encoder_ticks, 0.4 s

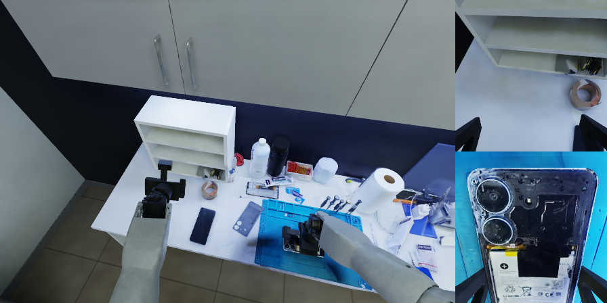R joints -16 -34 51 68 28 -32 52, 458 -254 30, 1 0 -100, 98 -18 1, 77. L joints -5 8 0 -98 0 40 0, 603 283 285, 79 7 -60, -1 -99 -13, 89. Torso joints -30. Base. Camera 157 61 1002, 64 0 -77, 0 -100 0
1865,1664,2627,2822,2371,1687,2637,77,1989,2138,2051,935,2048,2506,2051,89,-30,0,0,2048

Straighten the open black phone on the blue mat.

1867,1688,2620,2783,2361,1677,2622,67,1989,2138,2051,935,2048,2506,2051,89,-30,0,0,2048
